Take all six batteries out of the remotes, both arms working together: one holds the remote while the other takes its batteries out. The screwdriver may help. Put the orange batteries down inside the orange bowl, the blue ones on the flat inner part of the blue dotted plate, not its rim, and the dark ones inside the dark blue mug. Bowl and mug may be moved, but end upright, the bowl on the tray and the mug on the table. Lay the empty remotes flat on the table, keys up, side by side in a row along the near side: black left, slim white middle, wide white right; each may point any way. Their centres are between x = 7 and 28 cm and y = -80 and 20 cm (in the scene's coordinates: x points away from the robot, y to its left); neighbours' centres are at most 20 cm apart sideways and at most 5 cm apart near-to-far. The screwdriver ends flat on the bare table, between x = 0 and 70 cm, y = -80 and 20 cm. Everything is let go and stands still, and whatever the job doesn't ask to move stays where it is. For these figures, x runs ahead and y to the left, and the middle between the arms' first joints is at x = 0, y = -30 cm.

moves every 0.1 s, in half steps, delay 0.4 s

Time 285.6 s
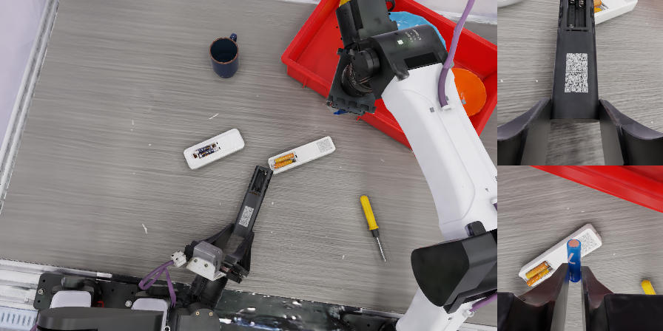C577 R548654317504595530597504475009 L501679259538510592589469467039

R568496589523486494492 L553432511488496441490
R571502588523486494492 L552428512488496441490
R571504591525486495492 L551428511488498441490
R565506590525488495492 L549428510489498444490
R566512592528488495492 L551422511488498441490
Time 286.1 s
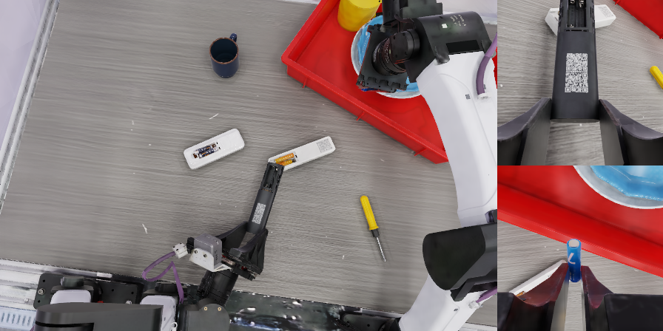C577 R561651329505592540598503480009 L508676260538509592581448472039

R567514591528488495492 L549420510488498441490
R563512589528488495492 L546420511490496442490
R549506574522490496492 L536428508493498451490
R543502568522490496492 L532432508494498456490
R536496565522490496492 L527434508497498460490
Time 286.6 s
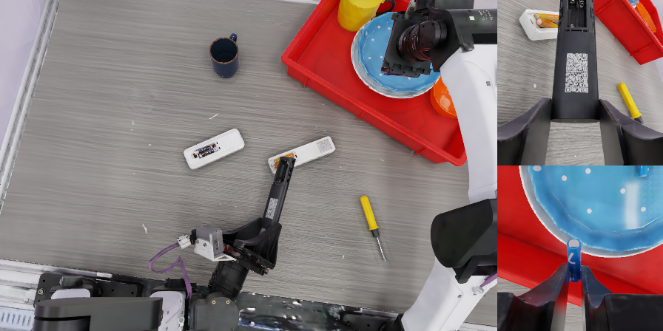C577 R573655339506588547599502484009 L514672263538508592568431478039

R535492562522490496492 L527432508497498460490
R537494558520492497492 L528432506498498462490
R535494553518494496492 L524434506497498464490
R531494548517496498492 L524436506498498465490
R527494546517496498492 L522436505499498468490
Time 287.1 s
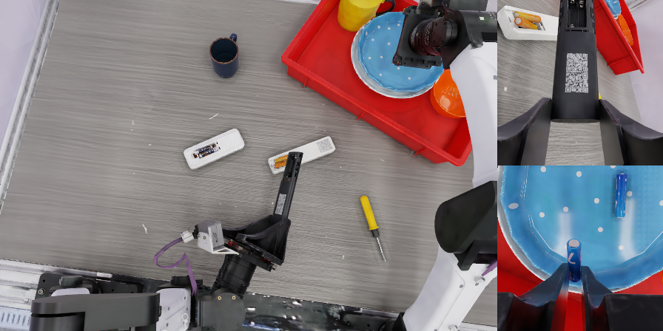C577 R580659346505585552599502489009 L518668264538507592557420482039

R527492546517496498492 L522434505499498468490
R530492546517496498492 L520436504499498468490
R527492542517496498492 L519438506500498470490
R523490537515496497492 L518438505502498471490
R518490535515496497492 L516440504501500473490
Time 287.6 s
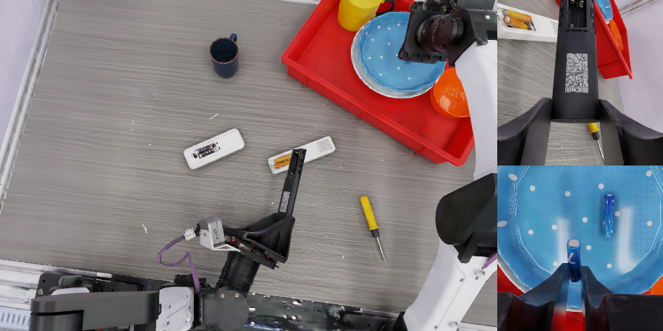C577 R584660350504584554600502490009 L520666265538506592551415485039

R514490533513496498492 L514442503503500474490
R514492533513498498492 L514442503502500476490
R515492531513498498492 L512442502502498476490
R514494525511498497492 L513444500502498476490
R511492517508500498492 L509454500502498480490
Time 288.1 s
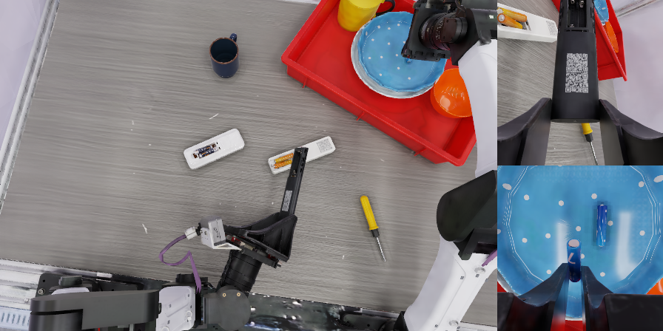C577 R586660352504583556600502491009 L521666265538506592549414486039

R505492512 L504474500502500488490
R502496505 L500492500
hold
L498506499
L497510501501498507490
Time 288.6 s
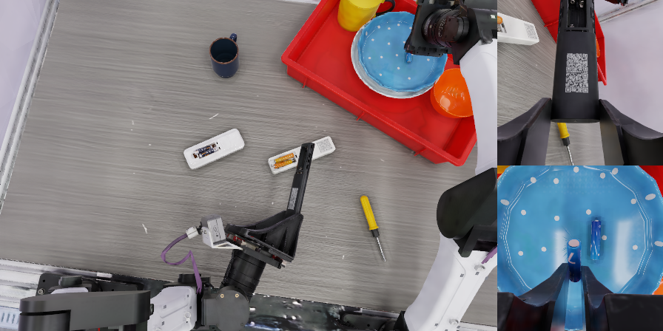C577 R588660355504580560600501492009 L523659266538502592540409485039

R497502496 L497512501501498507490
R497502496 L498512499501500507490
R499502497 L498510499501500507490
R499502497 L498510499
R499502497 L498510499
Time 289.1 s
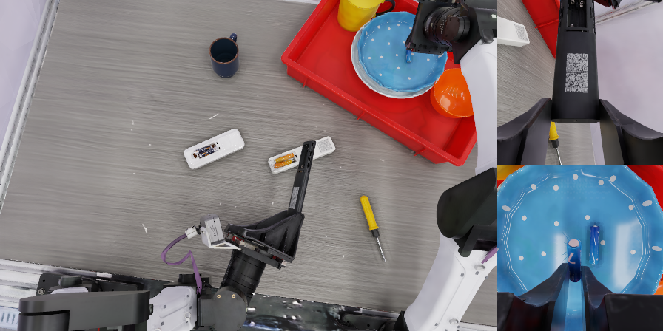C577 R588659356504579561600501492009 L523657266538500592536408485039

R499502497 L498510499
R499502497 L498510499
R499502497 L498508499
L498506499
L498506499
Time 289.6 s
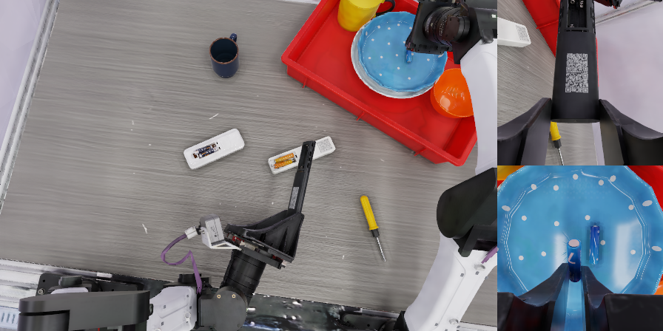C577 R588659356504579561600501492009 L523657266538500592537409485039

L498504499
hold
hold
hold
R493510501 L507484508495500484490
